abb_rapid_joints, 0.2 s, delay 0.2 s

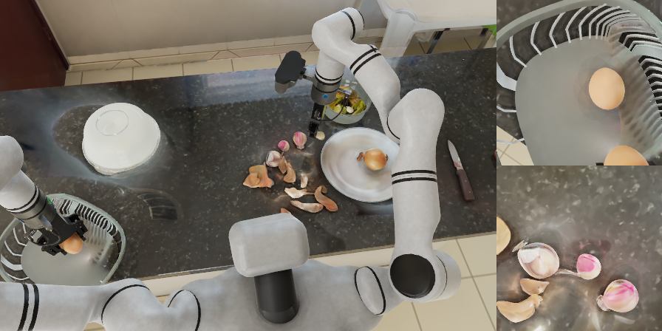R joints 96 72 -136 -32 -81 -104 146, 429 -176 71, 0 0 -100, 86 -51 0, 10. L joints 44 -1 48 98 46 83 -218, 202 400 92, -1 0 -100, 59 -81 0, 40. Camera -137 69 883, 52 -7 -85, -13 -99 0
T_ROB_R: MoveAbsJ [96.0,71.6,-135.7,-31.8,-81.5,-104.4,146.0], vmax, fine, tool0;
T_ROB_R: g_MoveTo 9.9;
T_ROB_L: MoveAbsJ [44.2,-1.2,48.1,97.8,45.8,83.5,-218.5], vmax, fine, tool0;
T_ROB_L: g_MoveTo 40.4;

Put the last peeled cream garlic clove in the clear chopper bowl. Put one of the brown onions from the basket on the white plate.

T_ROB_R: MoveAbsJ [96.8,70.9,-135.8,-30.2,-82.0,-104.3,144.1], vmax, fine, tool0;
T_ROB_R: g_MoveTo 0.0;
T_ROB_L: g_MoveTo 0.0;
